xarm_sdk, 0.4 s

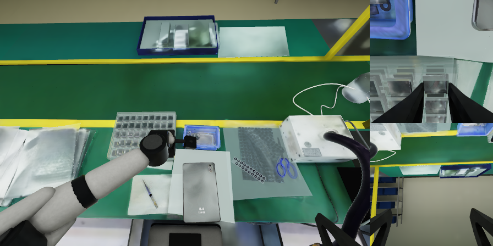R 279 -262 380, 79 -3 -61, 5 100 1, 89. L 496 58 49, 0 -1 -100, -100 -1 0, 26. Camera 298 -26 652, 47 3 -88, 1 -100 -3
right.set_servo_cartesian([279.2, -262.4, 380.2, 178.7, 52.4, 176.3])
right.set_gripper_position(844)
left.set_servo_cartesian([496.2, 58.4, 49.3, -179.9, -0.6, -89.5])
left.set_gripper_position(250)

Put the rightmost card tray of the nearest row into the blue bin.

left.set_servo_cartesian([495.6, 58.5, 43.9, -179.9, 0.0, -89.4])
left.set_gripper_position(254)
